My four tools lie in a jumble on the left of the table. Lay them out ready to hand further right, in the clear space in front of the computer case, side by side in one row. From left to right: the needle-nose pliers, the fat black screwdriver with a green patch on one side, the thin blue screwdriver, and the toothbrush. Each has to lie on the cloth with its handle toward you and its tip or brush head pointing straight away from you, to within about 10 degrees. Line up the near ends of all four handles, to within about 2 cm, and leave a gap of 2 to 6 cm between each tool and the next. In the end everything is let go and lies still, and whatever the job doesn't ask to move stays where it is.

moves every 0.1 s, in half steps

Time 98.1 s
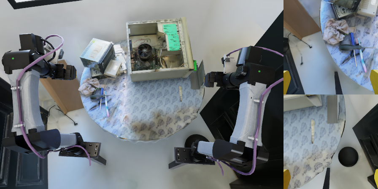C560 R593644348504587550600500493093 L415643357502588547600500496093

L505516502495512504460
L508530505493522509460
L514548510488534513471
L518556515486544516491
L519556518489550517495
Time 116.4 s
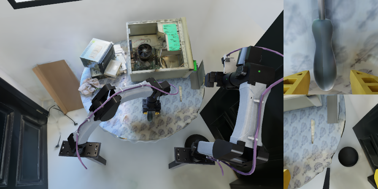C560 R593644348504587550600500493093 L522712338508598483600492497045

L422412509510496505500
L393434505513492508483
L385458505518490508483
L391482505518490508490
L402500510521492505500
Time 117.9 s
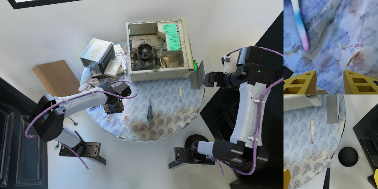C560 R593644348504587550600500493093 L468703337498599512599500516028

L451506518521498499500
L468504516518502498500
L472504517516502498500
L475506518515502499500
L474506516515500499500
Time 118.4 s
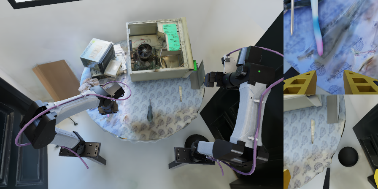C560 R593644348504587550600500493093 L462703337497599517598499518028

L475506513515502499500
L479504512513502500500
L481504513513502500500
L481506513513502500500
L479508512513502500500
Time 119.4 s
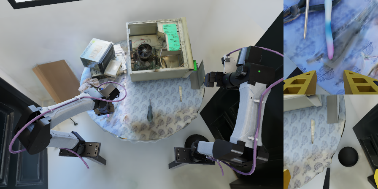C560 R593644348504587550600500493093 L457704338497598521598499519028

L496504512508502499500
L497504510506502500500
L499502509506502498500
L500500506
hold
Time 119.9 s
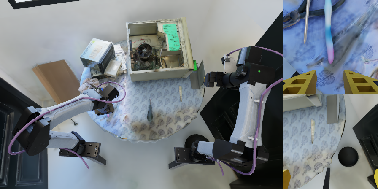C560 R593644348504587550600500493093 L456704339498597524598498518028

hold
hold
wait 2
L498520501
L498540505
L498556511501500502500
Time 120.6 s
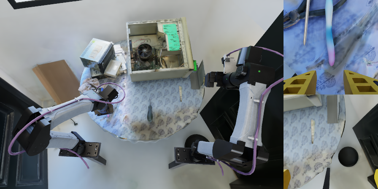C560 R593644348504587550600500493093 L455707339498597524598497519028

L502558516
L505554519
L507536519
L506530517
L505526515
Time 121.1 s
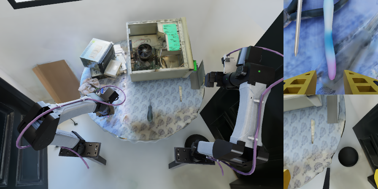C560 R593644348504587550600500493093 L455715341498597525598497518028

L502530512
L501530508
L500526506
L500526506
L500526506
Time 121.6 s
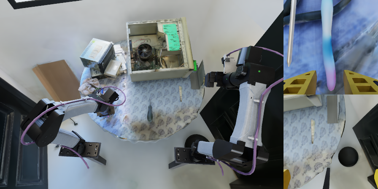C560 R593644348504587550600500493093 L455718343498597526598497518028

L501524504
L501520502
L501514502
L500512500
L499512498
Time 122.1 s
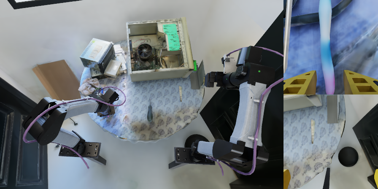C560 R593644348504587550600500493093 L455720344498596527598497518028

L499512496
L499510496
L499506498
hold
hold
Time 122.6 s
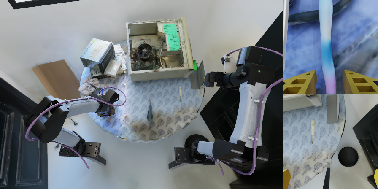C560 R593644348504587550600500493093 L455721343497597525598498518028

L501500497500500500472
L499500498500500500472
L499500498500500500488
L499500498500500500488
L499500498500500500488
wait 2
L499490498
L499480498
L499460498
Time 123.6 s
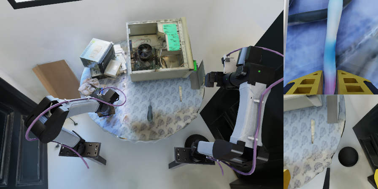C560 R593644348504587550600500493093 L455721343497597525598498518013

L502440499
L503428503
L507424508
L504442505
L502462499
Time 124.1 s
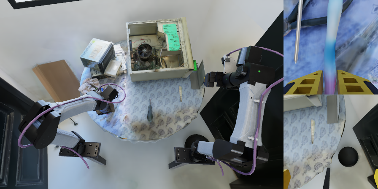C560 R593644348504587550600500493093 L455713343498597526598497518013

L499472498
L503474503
L506474506
L507474508
L507476508
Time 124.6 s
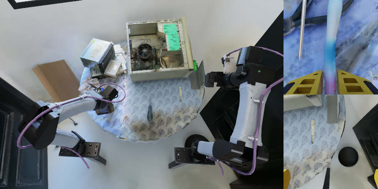C560 R593644348504587550600500493093 L455712343497597525598498518013

L504484505
L503494501
L500498500
hold
hold
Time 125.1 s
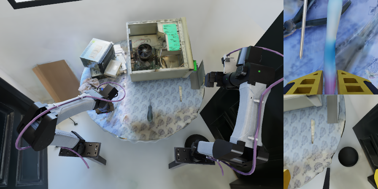C560 R593644348504587550600500493093 L455710343498597526598497518013

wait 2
L519500500
L535498498497500499490
L562498495497502497490
L577502489493502498490
L557508486492500501490
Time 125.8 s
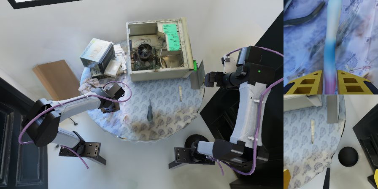C560 R593644348504587550600500493093 L466707344501596527599495514013

L558508483492496501490
L562508482491496499490
L578508480491498499490
L585508482491500499490
L582508481489498500490
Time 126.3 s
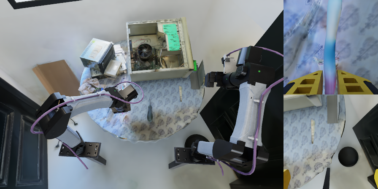C560 R593644348504587550600500493093 L482706342504597525599493511013

L582510479487498500490
L555514480488498502490
L554516478488498502490
L557516475488498502490
L576516475487500500490
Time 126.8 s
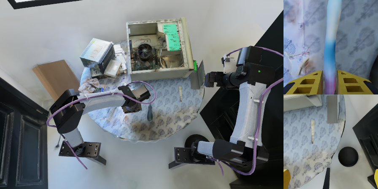C560 R593644348504587550600500493093 L496704341507597524599491510013

L558518477487500500490
L555518476488500502490
L557518475486500503490
L578518474486502503490
L557520475486502503490
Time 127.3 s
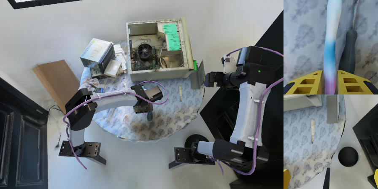C560 R593644348504587550600500493093 L512702340511597522599487508013

L554522474487502505490
L554524474488500507490
L573522473487502505490
L554526472487502505490
L549528472488502507490
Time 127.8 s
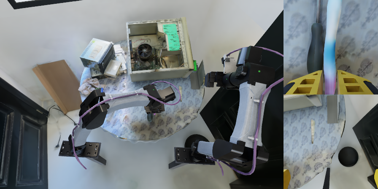C560 R593644348504587550600500493093 L526700338514597520599484505013

L552530475486502507490
L574530475487502505490
L550536473488502507490
L546544468486502509490
L545550471487502511490
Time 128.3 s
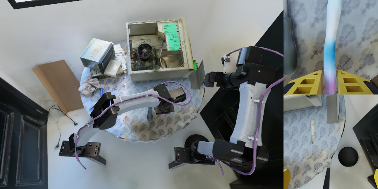C560 R593644348504587550600500493093 L540700337517597518598482504013

L553550476488502509490
L542564474488502509490
L524572472487502511490
L517572477487502511490
L512564481488500509490
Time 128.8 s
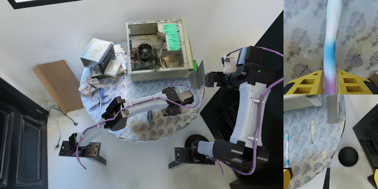C560 R593644348504587550600500493093 L549705336517597516598482502013

L506562481490500508490
L500560481490500508490
L502562482492500507490
L502568482492500507490
L500572483492500507490
L498576484491500510490
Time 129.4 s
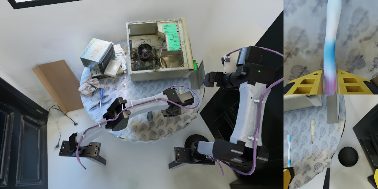C560 R593644348504587550600500493093 L549707335516598514599483502013

L501576485492500507490
L503566486493500505490
L503562486493500505490
L503554486493500505490
L503550486493500505490
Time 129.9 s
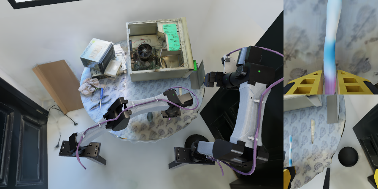C560 R593644348504587550600500493093 L549710335515598514599485502013

L503550486493500505490
L503550486493500505490
L503546486493500505490
L500536489495500504490
L500518494
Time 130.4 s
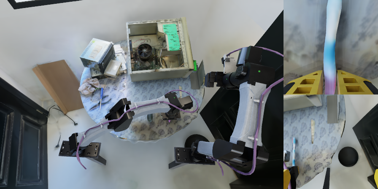C560 R593644348504587550600500493093 L549716333513599511599487503013

hold
L501496502
L499496503
L498496501
L498496501
L498496501
L498496501
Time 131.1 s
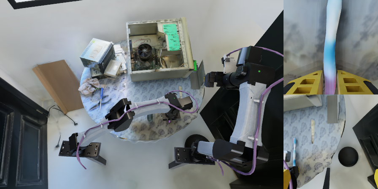C560 R593644348504587550600500493093 L549717333513599511599487503013

L499494503
L499494503
L501494502
L501494502500500500518
L501494502500500500518
L501494502501500497515
L503494503
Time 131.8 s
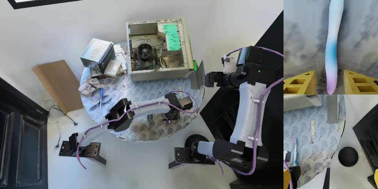C560 R593644348504587550600500493093 L549717333513599511599487503029

L503494501
L501492502
L501492502
L501492502
L499474498
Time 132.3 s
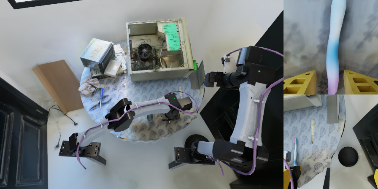C560 R593644348504587550600500493093 L549718333512599511599487503029

L497456497
L494424494
L492394490
L455382499
L418384508497500499500
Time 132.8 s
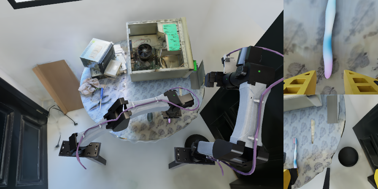C560 R593644348504587550600500493093 L547707332515598512599484503029

L392420518
L396454531
L405490538496502501500
L444506527
L455502523498506494500
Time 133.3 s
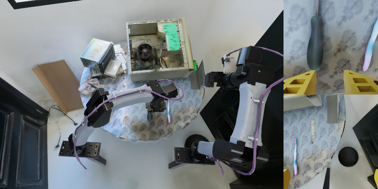C560 R593644348504587550600500493093 L526700338511599509599489507029

L454494525499508492500
L436492529499506492500
L453486528501506491500
L452488532501506491500
L450494531501508491500
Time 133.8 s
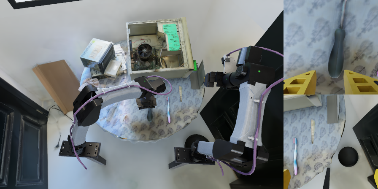C560 R593644348504587550600500493093 L514700342513599508599487507029

L432500531498508494500
L450496527498506494500
L451494528500506494500
L448496525500508494500
L430500525498508494500
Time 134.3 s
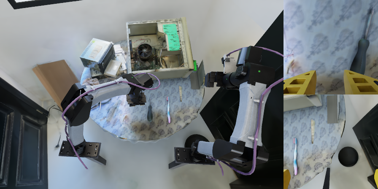C560 R593644348504587550600500493093 L500701347513599506599486508029

L449496523501508496500
L450496527501508496500
L448496525500510494500
L431500527498510494500
L445498524499508496500
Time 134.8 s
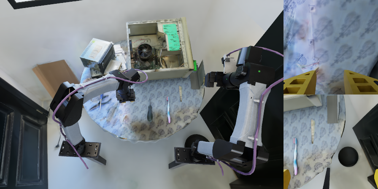C560 R593644348504587550600500493093 L486701353514599505598485510029

L448498525501508496500
L445500524498510494500
L430502523496510495500
L444498522499508496500
L445498520499510496500
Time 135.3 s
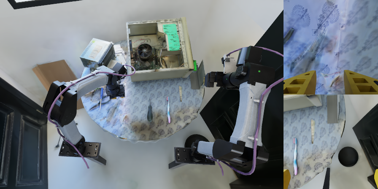C560 R593644348504587550600500493093 L473702359515599505598484511029

L443498519498510494500
L429502521496510495500
L443500519497508497500
L444500516497510497500
L443500514496512495500
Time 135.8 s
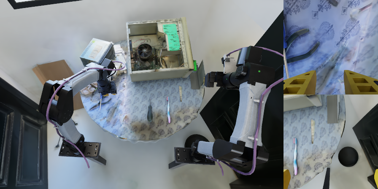C560 R593644348504587550600500493093 L461702365517598505598483511029

L438502516496512495500
L430504519495508498500
L441504513493510498500
L452506509492512496500
L471504502490512497500
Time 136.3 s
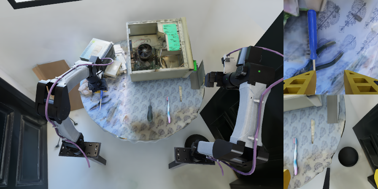C560 R593644348504587550600500493093 L447702370517598506598482510029

L478506504490510497500
L482506504490510497500
L481508507490508495500
L481506505490506495500
L486506503490506497500
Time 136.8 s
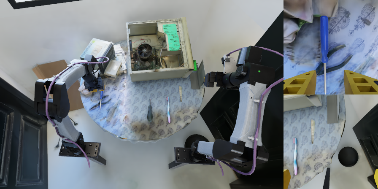C560 R593644348504587550600500493093 L442702371518598505598482509029

L490506502490506497500
L490506502490506497500
L488506502490504495500
L488506502490504495500
L496506499490504495500
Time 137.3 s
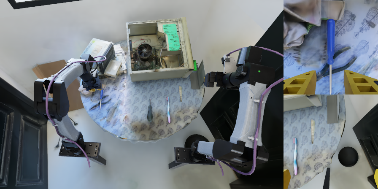C560 R593644348504587550600500493093 L439702372518598505598482509029

L501506497490506497500
L505506496490506497500
L505506496490504497500
L505506496490504497500
L505506496490504497500
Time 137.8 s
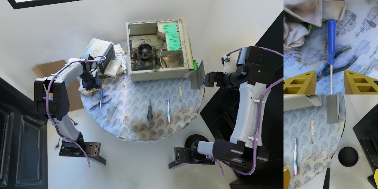C560 R593644348504587550600500493093 L439703373518598504598482508029

L503506497492504496500
L502504495495502498500
L501500496
hold
hold
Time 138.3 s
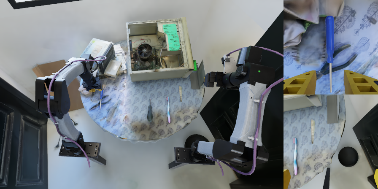C560 R593644348504587550600500493093 L440703372519598501598481507029

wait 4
L503520503
L508540504
L511558502
L513568502502502499500
L511566502
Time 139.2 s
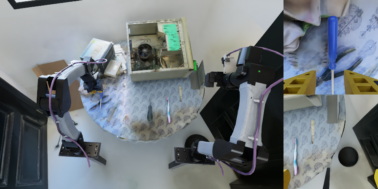C560 R593644348504587550600500493093 L440709371519598499598481508029

L513548506
L513540508506500500500
L515536507
L513538502
L513538500
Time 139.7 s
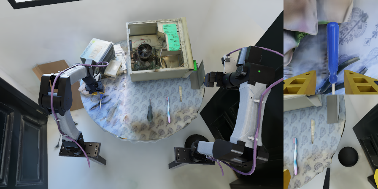C560 R593644348504587550600500493093 L441714373519598501598481507029

L512536498
L512534498
L512534498
L511532496
L509526497
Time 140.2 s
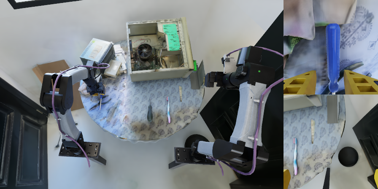C560 R593644348504587550600500493093 L441718373519598500598481506029

L509522495
L509518495
L508518493
L508518493
L508518493
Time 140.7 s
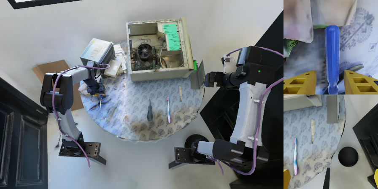C560 R593644348504587550600500493093 L442719373519598501598480506029

L506514494
L504510499
L501504502
hold
hold
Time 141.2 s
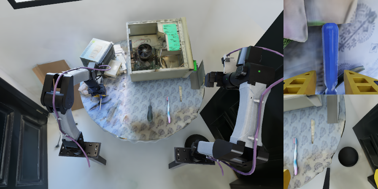C560 R593644348504587550600500493093 L443720372520598501598480507029

hold
L499500498500500500470
L497500499500500500470
L499500498498500501487
L499500498498500501486
L497500499500500500486
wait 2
L497490499
L499480498
L500460500
L498440501
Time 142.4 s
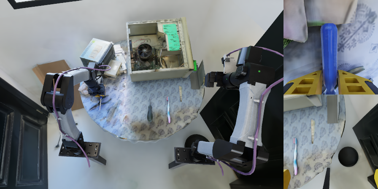C560 R593644348504587550600500493093 L443720372519598501598481508015

L498426501
L499414504
L499424504
L499438503
L498454501
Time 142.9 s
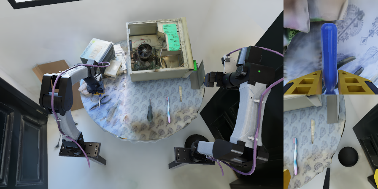C560 R593644348504587550600500493093 L443714372519598499598481508015

L499460503
L499460504
L500460506
L500464506506500500490
L500474506
